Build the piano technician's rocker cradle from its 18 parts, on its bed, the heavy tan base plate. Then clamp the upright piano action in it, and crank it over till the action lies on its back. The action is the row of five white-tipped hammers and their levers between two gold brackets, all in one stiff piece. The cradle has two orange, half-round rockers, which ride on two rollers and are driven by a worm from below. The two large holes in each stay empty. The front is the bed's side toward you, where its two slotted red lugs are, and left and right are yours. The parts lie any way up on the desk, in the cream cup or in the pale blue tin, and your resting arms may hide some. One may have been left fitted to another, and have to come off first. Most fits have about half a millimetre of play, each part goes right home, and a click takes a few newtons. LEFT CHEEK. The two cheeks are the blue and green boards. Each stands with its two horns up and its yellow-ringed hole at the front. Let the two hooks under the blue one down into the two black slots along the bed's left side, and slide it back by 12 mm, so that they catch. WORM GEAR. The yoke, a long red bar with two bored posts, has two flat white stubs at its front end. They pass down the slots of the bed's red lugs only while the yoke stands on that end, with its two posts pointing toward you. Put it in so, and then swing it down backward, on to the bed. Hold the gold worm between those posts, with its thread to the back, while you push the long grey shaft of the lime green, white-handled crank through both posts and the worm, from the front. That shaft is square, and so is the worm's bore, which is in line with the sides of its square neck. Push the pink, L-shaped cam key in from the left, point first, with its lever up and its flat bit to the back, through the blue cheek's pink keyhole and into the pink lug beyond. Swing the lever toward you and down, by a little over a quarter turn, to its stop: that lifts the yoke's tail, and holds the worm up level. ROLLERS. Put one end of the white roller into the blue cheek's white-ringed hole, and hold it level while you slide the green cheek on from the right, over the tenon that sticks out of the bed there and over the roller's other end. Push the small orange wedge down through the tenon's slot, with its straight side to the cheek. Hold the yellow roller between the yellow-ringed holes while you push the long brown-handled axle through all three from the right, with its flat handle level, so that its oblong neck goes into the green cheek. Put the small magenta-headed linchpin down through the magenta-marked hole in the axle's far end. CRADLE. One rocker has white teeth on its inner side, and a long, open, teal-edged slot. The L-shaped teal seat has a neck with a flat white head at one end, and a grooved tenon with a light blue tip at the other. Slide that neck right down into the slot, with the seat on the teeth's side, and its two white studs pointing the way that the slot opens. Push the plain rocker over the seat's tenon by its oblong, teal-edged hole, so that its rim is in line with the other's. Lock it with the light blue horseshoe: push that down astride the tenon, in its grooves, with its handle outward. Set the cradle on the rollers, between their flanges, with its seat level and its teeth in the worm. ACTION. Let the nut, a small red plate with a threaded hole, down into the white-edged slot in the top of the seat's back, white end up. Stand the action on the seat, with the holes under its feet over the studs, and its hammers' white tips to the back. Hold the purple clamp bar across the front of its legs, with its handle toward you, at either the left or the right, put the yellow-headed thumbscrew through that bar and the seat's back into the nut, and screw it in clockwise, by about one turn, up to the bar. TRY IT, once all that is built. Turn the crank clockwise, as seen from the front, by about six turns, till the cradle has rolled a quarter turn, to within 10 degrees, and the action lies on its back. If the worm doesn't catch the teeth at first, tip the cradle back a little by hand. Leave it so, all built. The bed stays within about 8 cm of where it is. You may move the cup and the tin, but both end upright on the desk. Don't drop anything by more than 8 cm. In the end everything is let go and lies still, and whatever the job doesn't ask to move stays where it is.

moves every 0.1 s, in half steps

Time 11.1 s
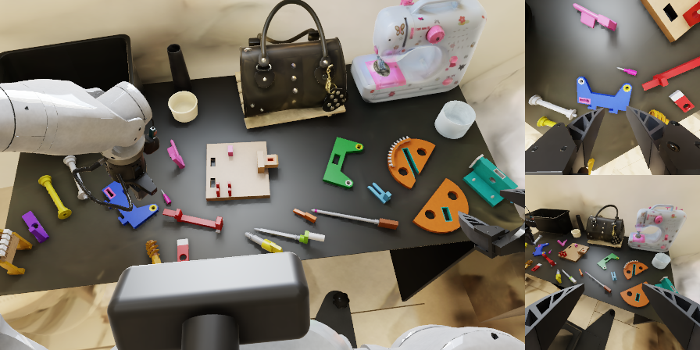C559 R591646321463559572590502544089e594613200 L432695353480598496574513434042e416576304

L552586505435548544494
L538570504450534531500e691614553
L532554502458528526500e663612523
L524532501477518515500e600574508
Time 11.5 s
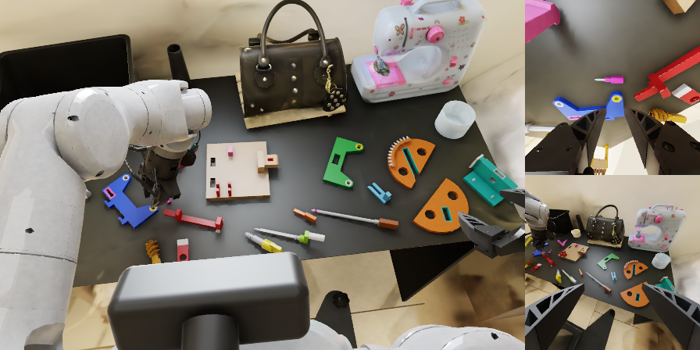C559 R591646321463559572590502544089e594613200 L438705353460588473558501418038e447592316

L514518501494510508500e542534500
L502506500
hold
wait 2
L498506498
